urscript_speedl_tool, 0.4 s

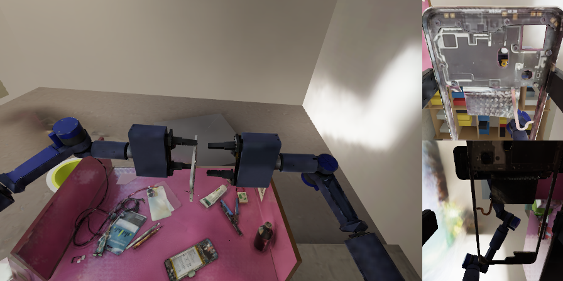R 15 333 371, -100 0 0, 0 100 0, 82. L -40 348 407, 100 4 -1, 4 -100 -1, 75. Base. Camera 710, 2 59 81, 100 -3 0

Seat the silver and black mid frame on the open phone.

speedl(in_tool([0.000, 0.000, 0.000, 0.00, 0.00, 0.00]), a=5) # right
rq_move(2) # right
speedl(in_tool([0.002, 0.016, 0.003, -0.06, 0.02, -0.01]), a=5) # left
rq_move(54) # left
set_base([0.000, 0.000, 0.000])
